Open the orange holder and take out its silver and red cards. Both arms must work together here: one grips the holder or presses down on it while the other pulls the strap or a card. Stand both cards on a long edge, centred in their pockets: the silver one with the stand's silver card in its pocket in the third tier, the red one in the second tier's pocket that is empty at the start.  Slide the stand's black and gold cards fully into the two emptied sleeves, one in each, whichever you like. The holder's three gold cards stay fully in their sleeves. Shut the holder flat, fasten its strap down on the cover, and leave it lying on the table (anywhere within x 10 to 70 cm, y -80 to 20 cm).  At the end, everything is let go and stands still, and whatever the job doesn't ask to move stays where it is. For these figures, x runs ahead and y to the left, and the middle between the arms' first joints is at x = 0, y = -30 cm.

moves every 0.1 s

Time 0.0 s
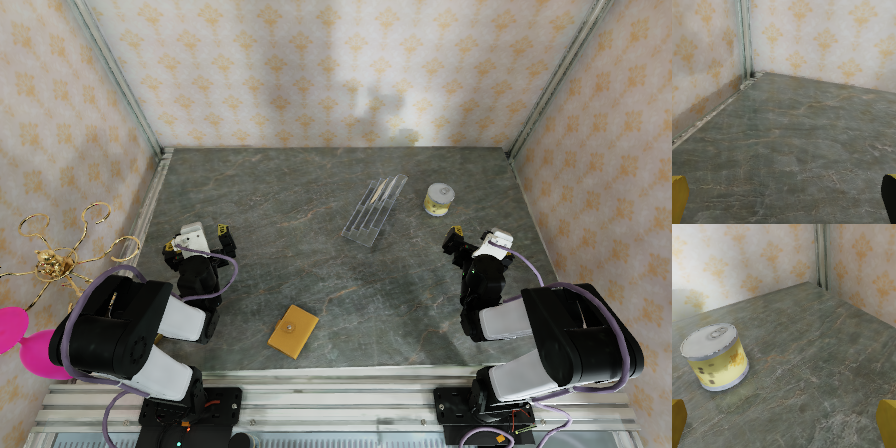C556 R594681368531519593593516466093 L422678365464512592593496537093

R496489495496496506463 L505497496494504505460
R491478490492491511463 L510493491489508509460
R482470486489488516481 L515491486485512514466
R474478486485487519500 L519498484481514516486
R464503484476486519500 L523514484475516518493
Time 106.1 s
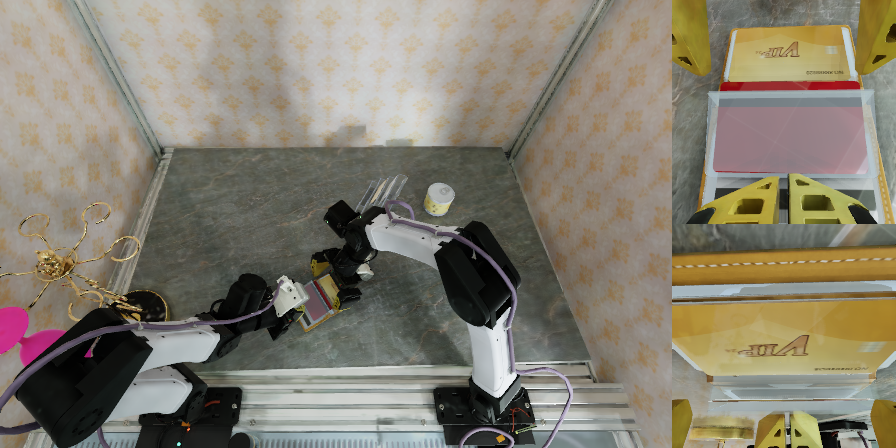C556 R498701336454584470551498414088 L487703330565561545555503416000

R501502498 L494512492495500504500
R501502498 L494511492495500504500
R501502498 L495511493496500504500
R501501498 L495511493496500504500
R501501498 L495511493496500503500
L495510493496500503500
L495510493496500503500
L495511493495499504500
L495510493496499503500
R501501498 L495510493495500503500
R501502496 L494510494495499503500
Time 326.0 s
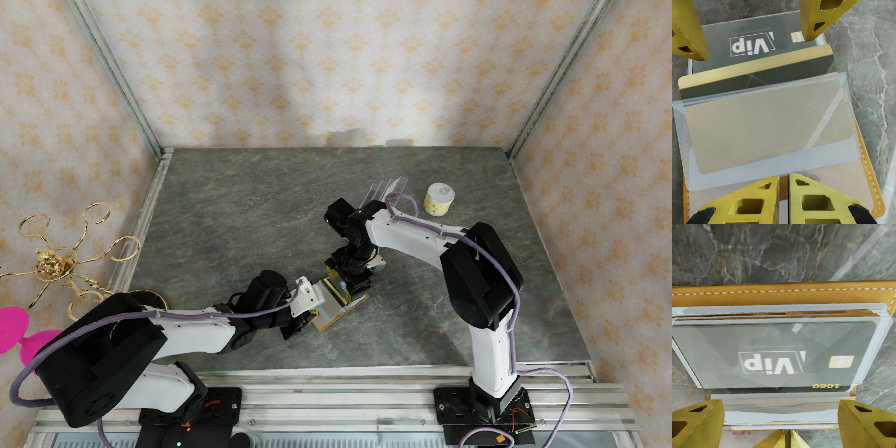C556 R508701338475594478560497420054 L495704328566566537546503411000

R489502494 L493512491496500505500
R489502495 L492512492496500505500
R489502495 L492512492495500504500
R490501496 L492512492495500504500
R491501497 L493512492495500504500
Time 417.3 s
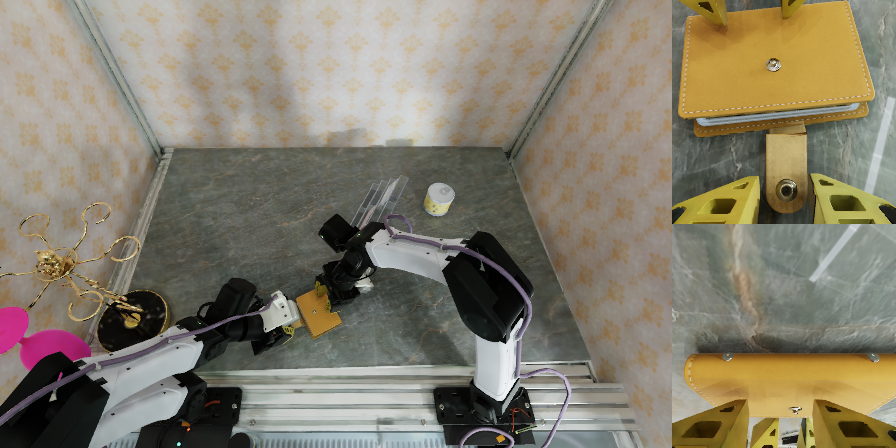C556 R498701329456586475549500413029 L481705318564571530541501409020

R504506495 L498490499
R504506495 L501483500499499500500
R505506496 L505477503500498499500
R506507497499500497500 L511474508501497498500
R506506498500500496500 L516472512502495497500
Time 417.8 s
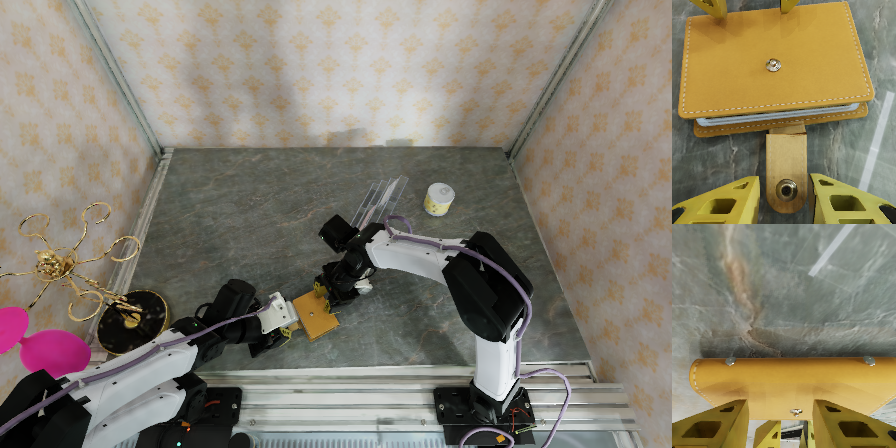C556 R497701328454585473549499413029 L479704316560574529543501410020

R506506498500500496500 L523469517503495495500
R506506498500500496500 L529465522504495493500
R506506498500500496500 L534464526505495491500
R506506498500500496500 L538463529508494489500
R506506498500500496500 L541464532510495487507
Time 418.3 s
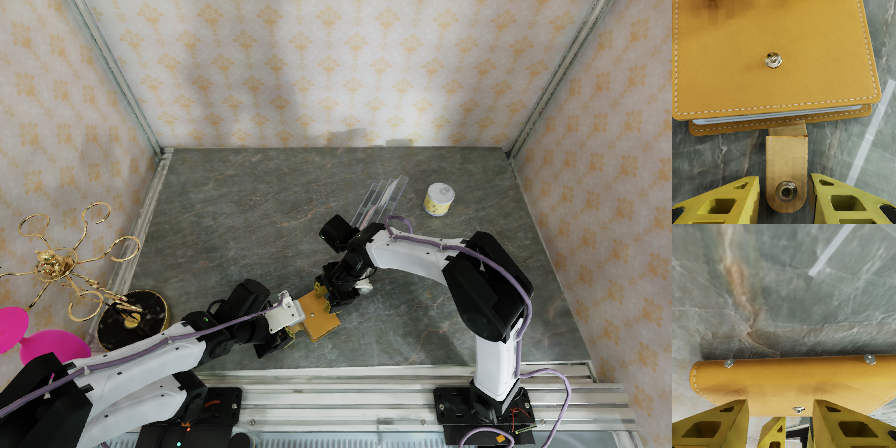C556 R497701328454585473549499413029 L481706315552581528548499413020

R505506498500500497500 L543464534512495485500
R504506497500500497500 L542462535513496483500
R504506496500499497500 L500500500500500500500
R504506496500499496500 L500500500
R504506496500499496500 L496499497
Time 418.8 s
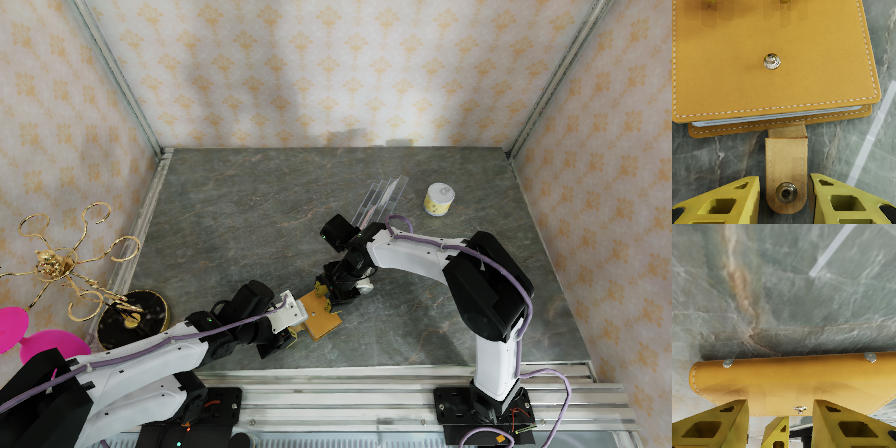C556 R497701328454585474549499413029 L481706316551581529550499413020

R504506496500499496500 L496499497
R504506496500499497500 L497499497
R505506497500500496500 L498499499
R505506497500500496500 L498498499
R505506497500500496500 L498498499
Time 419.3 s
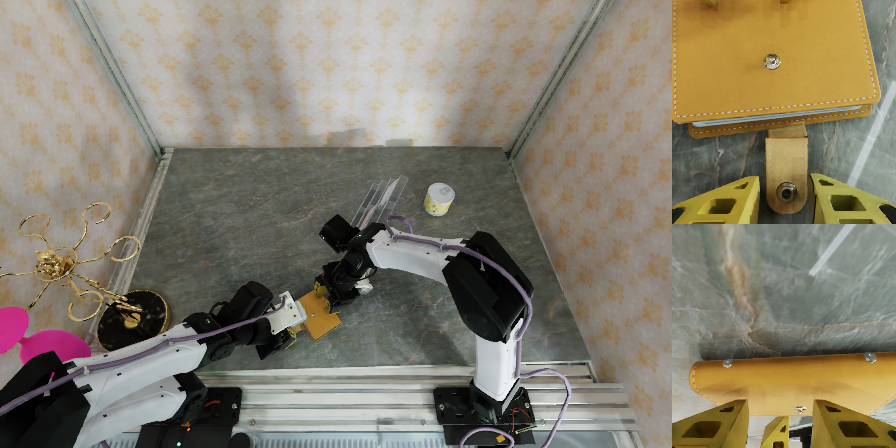C556 R497701328454585473549499413029 L481706315551581529550499413020

R505506497500500496500 L498497499500501500500
R506505498500500496500 L498495499501502499500
R506506498500500496500 L499493499
R507506499500500496500 L500493499502502498500
R507506499500500496500 L500492499502502497500
